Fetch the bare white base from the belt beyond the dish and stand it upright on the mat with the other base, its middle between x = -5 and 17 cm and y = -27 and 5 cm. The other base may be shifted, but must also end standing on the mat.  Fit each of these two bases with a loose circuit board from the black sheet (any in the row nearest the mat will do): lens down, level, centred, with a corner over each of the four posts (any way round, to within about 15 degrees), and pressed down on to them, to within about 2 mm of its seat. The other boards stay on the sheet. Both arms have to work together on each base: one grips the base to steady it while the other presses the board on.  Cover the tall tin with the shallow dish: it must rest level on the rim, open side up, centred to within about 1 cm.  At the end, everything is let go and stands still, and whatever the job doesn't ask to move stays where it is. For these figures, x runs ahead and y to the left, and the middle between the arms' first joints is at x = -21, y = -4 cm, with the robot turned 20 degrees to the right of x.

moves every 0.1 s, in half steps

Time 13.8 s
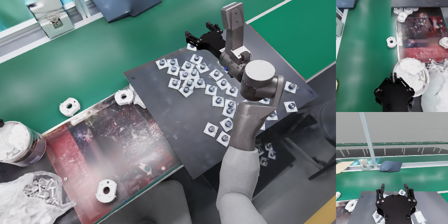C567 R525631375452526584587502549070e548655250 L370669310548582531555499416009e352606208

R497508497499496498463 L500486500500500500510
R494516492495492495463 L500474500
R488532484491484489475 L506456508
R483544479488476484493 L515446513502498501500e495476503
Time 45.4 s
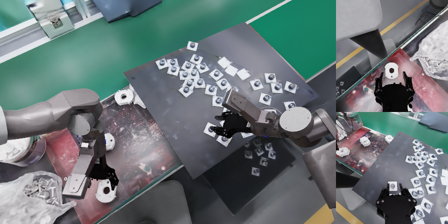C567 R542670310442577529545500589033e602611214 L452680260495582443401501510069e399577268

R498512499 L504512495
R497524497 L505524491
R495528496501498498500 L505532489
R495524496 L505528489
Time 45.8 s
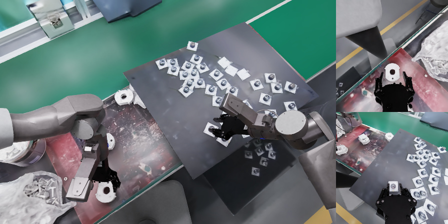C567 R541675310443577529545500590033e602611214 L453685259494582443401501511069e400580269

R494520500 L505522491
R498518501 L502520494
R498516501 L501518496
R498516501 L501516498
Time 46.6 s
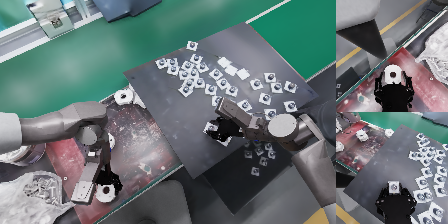C567 R540681310443577529544500590027e603612216 L454691257494582443401501510063e401584270

R500502500500500500467 L502504501499498502460e496512499
R499500502500500500480 L500502500500500500460e494510498
R499500502500500500482 L500502500500500500460
R500500500500500500482 L500500500500500500460
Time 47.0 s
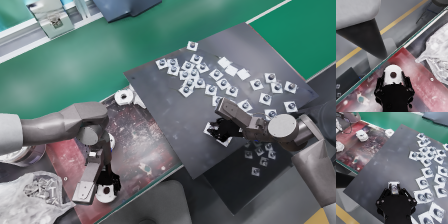C567 R540681310443577529544500590019e603612216 L454691257494582443401500510057e400585270

R500500500500500500482 L500500500500500500460
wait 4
R498488499 L500494500500498500490
R498476501499500502490 L501488502500496500490
R490458506497502510490 L503482505500486500490
R485448508496504515490 L504480507500478500490
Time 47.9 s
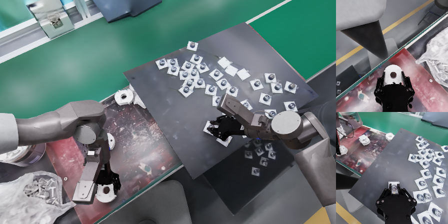C567 R539676310440575527545504589019e602612216 L454689258498582442400500503057e398584269

R478446513494504521490 L506484510500470500490
R473450515491506525490 L507490510500464500490
R472456519491506526490 L507492512500462500490
R466458518491506526490 L505492512500462500490
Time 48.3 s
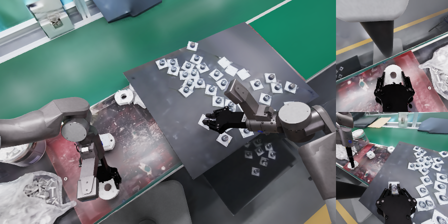C567 R533666313428565525547518586019e602614218 L456687260513582444403500478057e392582266

R466460519491506526490 L505494512500462500490e453504476
R464462519491506526490 L506494510500462500490e449510473
R463464521491508526490 L512494508501460498490
R461464520491508526490 L512496510501462498490
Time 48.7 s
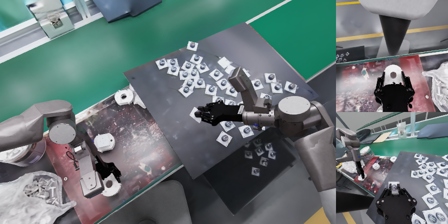C567 R525658316418551525546534582019e601617222 L458687262528582450413500451057e383583261

R461464520490506528490 L509498511499462498490
R464464519490506528490 L507498510500462500490e455518469
R463464521491506526490 L506498510500462500490e453520466
R461464520491506526490 L512496508499462498490
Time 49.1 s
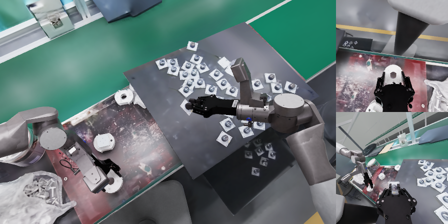C567 R518651320411538525542547578019e599621225 L459687265539582458427500431057e375585256

R461462520491506526490e476542512 L512498510499462498490
R462462518490508528490e471546508 L510498509501462498490
R461458520492508529490 L510498509500462500490
R462462518490506528490 L510498509498462499490e468518466
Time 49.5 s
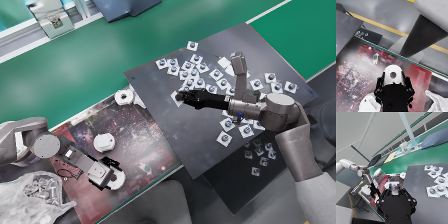C567 R510643324406519528534562571019e594630227 L461687268550582473453500412057e369586250

R462462518490506528490 L510498509501464498490e468524466
R461464520490506528490 L512498510501462498490
R460462518490506528490 L510498507499462498490
R460462518490506528490 L510500507499462498490
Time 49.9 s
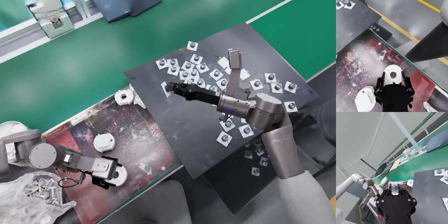C567 R502636328405503532524573564019e587638229 L462687271556582488480500402057e364590244

R460460518492506529490 L510500509501462498490
R460460518492506529490 L510500507500464500490
R460460516490506528490e443546503 L510502507500464500490
R458460515490506528490e439546504 L510502507501464498490e487538473
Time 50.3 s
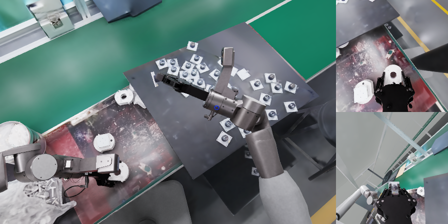C567 R495628332408487537512581557019e578646230 L463688274556582505507501400057e361594240

R475472510495504517490 L508500500499480498490e491528481
R478476506496502515490 L509502498499486498490
R478474511495504517490 L505504505501486498490
R475474510495504519490 L506504502498486499490
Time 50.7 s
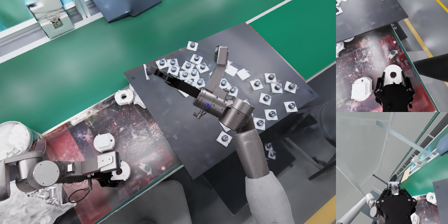C567 R490624334411478541503584554019e571651230 L464689274556582511520500402057e360599237

R484484506497502512490 L504502501500492500490
R487486503498500508490 L504502499
R488486505497502510490 L502504501
R486486504497502510490 L502504501
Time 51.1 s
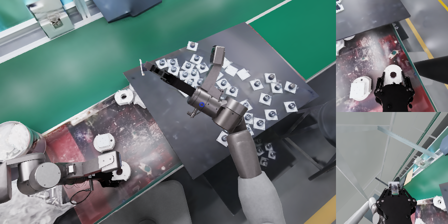C567 R488621335413473542499586552019e567653231 L464690274556582512522500402057e360600237

R486488504498502508490 L502504501
R488486505498502508490 L502504501500498500490
R489486503498500508490 L501506502
R491488504498500508490 L502506501
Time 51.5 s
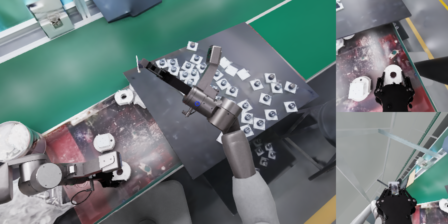C567 R485619336416469544494586550019e564654231 L465691274556582513522500403057e360601237

R495492503
hold
hold
hold
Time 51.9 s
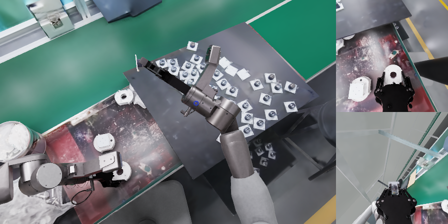C567 R485619336416468544493587549019e563655231 L465691274556582513522500403057e360601237

L500502500500500500514
L500502500500500500514
R496500499 L500488500500500500512
R494500498 L502472501
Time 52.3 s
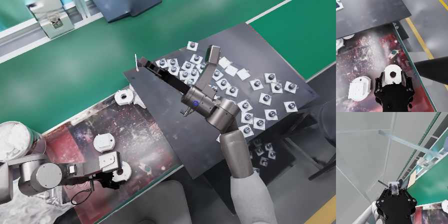C567 R485619336416468544493587549019e563655231 L465690274555582513523500403069e360600236

R488500497 L499450510498496493500
R484498498 L497436518497494487500
R482498497 L491436533498490479489
R482498497 L490442537493486471489
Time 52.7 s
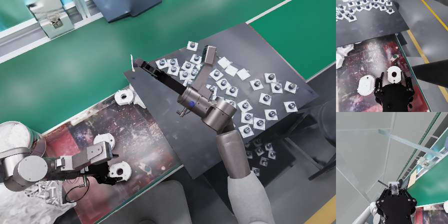C567 R482619336416468544493587549019e561655231 L464680276562577512526495403066e357597232

R480500497 L481450545492482469492
R480500497 L482452549493482467500e483510456
R481498495 L481456547491480466500e488514461
R483498495 L481456545491480466500
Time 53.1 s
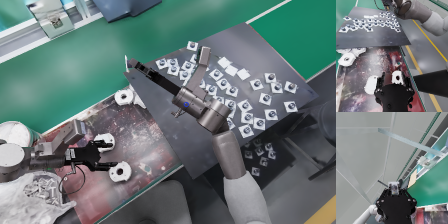C567 R478619335416468544493587549019e559656231 L461669286579559517535479409059e354598223

R482498497 L481454545490482468500
R480500497 L483454545490482468500
R480498497 L483454545492482469500
R480500497 L482456543493484467500
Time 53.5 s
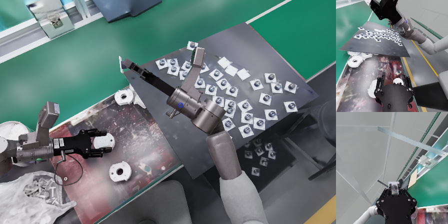C567 R474619335416468544493587549019e558657232 L459660294588540524539463416059e353599220

R482498497 L482454543491484466500
R480500497 L481456545490482468500
R480498497 L481454545492482469500
R481498495 L482454543493482467500e503522490
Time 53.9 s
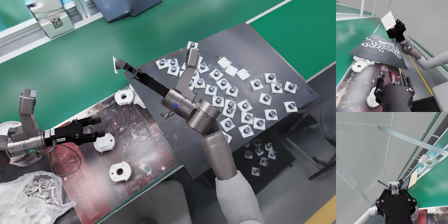C567 R471619334416468544493587549019e556657232 L455650303592520533539448424059e353601219

R483498495 L482454541491482466500e502524492
R482500497 L482456541491482466500
R482500497 L484454541490484468500
R480500497 L484454541490484468500
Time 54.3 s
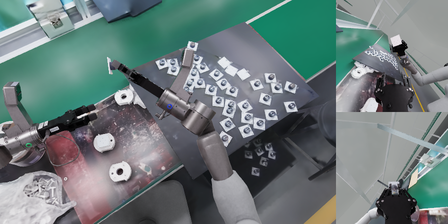C567 R467618334416468544493587549019e554658232 L452641311590501544533433433059e353605218

R480500497 L484452541493484467500
R480500497 L484454541493484467500
R482500497 L487454540493484467500
R482500497 L487452540493484467500
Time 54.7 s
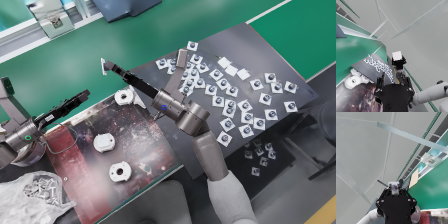C567 R463618333416468544493587550019e552658233 L449631320582483555523422441059e354608219

R484500498e482504497 L488456536492484471500
R486500498e482504497 L488462530492488475500
R490500499 L492470523495490480500e506522500
R494502500 L496482513499494487500e505518497
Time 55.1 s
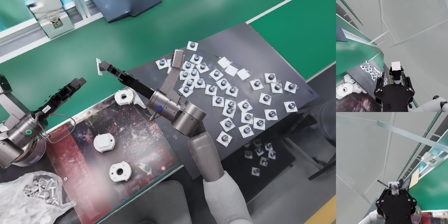C567 R461618333416468544493587550019e549659232 L446625325574474562515417447059e356611220

R494502500 L497484512499496489500
R494502500 L494482513497494489500
R494500498 L494480515499494489500
R494502498 L497484510498496491500
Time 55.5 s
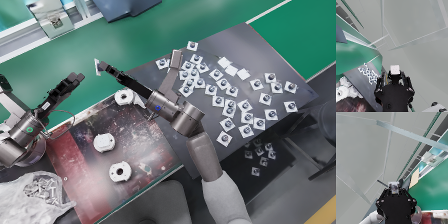C567 R460618333416468544493587549019e549659232 L445623328569470565511415449059e356613220

R496500499 L497486510498496491500
R496500499 L497486512498496491500
R496500501 L497486510498496491500
R496500501 L496488507500496494500e506518493
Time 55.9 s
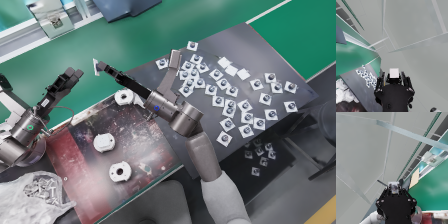C567 R459618333416468544493587550019e548659233 L445620330566467568507413450059e357614221

L499494504e504516493
hold
hold
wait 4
L508496502
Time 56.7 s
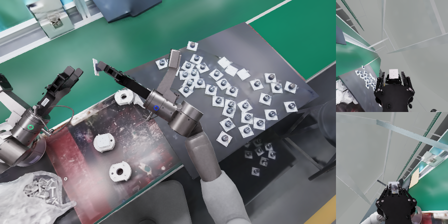C567 R459618333416468544493587550019e548659233 L445620330565466568507413451059e358616221

L515496504
L529492506
L535490508
L532490505
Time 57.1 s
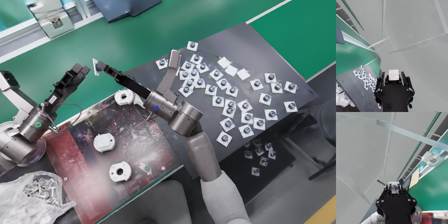C567 R459618333416468544493587550019e548659233 L450619332565466568507413451059e359617223

L524494503e511520505
L520498503e512522501
L518498503
L516498502
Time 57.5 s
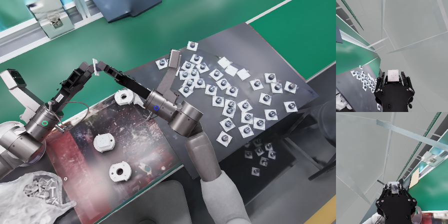C567 R459618333416468544493587550019e548659233 L454619332565466568507413451059e361620225

L514498502
L514498502
L516498502
L510500501500500500460
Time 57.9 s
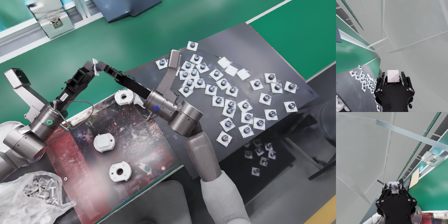C567 R459618333416468544493587550019e548659233 L457618333565466568507413451053e362621226

L504500499500500500460
L500500500500498500460
L500500500500498500460
L500500500500500500460
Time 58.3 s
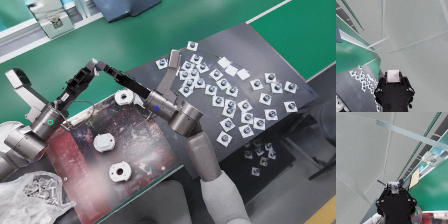C567 R459618333416468544493587550019e548659233 L457618333565466568507413451041e362621226

L500500500500500500460
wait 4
R500502500500502500514
hold
hold
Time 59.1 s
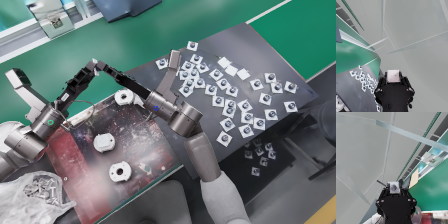C567 R459619333416468545494587549031e548659232 L457618333565466568507413451041e362621226

R499498498502500501493
R499498498502500501491
R501498498499500502494
hold
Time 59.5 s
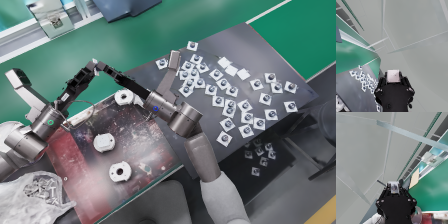C567 R459618332416468544493587550023e548659232 L457618333565466568507413451041e362621226

hold
hold
R510500503 L492500498
R518500503502500499500 L487502494501502502490
R538502504506496493540 L483510485503504511490
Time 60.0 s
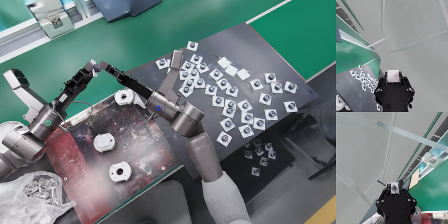C567 R461618332416468543493586551029e550658233 L456619332566467567508414450041e361620225

R552502506511492489540 L484518477505508518490
R553512502517488482535 L491530464508512525490
R546520492522486479515 L499538458510514530490
R528538475523486477506 L502540455512516532490
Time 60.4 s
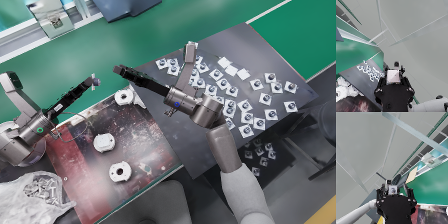C567 R470621331409473531498579562069e561655237 L455625324577476559519420443041e358616221

R514550464523486475500 L502540457512516532490
R505558454523484477500 L502540457511516534490
R503558453521484477500 L502538455509516534490
R501560451521484477500 L502536455512516532490e489488478
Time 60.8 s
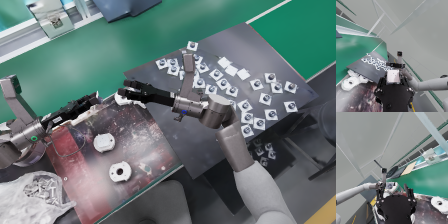C567 R471630323403483519502568573070e570650238 L456632316587490549529429435041e355611218

R503558451523482477500 L502538455512516532490e491490479
R503560451521482477500 L502538455510514532490
R503558451521484477500e527482499 L502536455512516532490
R501556451521484477500e524484496 L504538455512516532490
